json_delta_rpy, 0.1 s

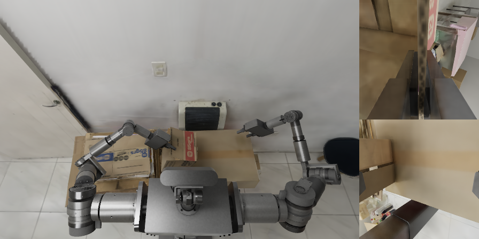R 469 -358 285, 8 57 -82, -1 -82 -58, 80. L 367 75 296, -24 -79 -57, -1 -58 81, 2. Camera -109 17 1438, 51 2 -86, 1 -100 -2

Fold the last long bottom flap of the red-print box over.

{"left": {"position": {"x": 0.0, "y": 0.1, "z": -1.0}, "grip": 0.00}}
